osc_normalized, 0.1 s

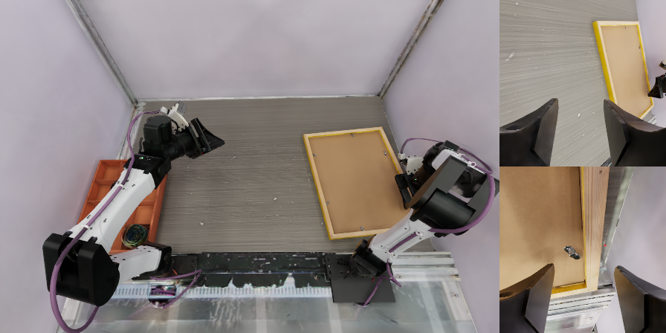R 199 -540 39, -1 -19 -98, 8 -98 18, 61. L 332 136 230, 69 -59 -42, -17 -69 70, 48. Camera -115 14 859, 50 2 -87, 0 -100 -2

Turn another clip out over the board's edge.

[0.001, -0.001, -0.016, -0.003, -0.003, 0.000, -0.40, 0.000, 0.000, 0.000, 0.000, 0.000, 0.000, -0.09]
